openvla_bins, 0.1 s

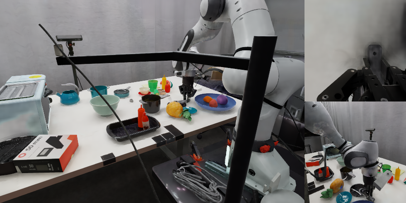R 231 -11 1278, 0 92 38, 63 29 -72, 26. Camera 485, 0 -93 -38

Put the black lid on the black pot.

130 125 131 128 128 128 0
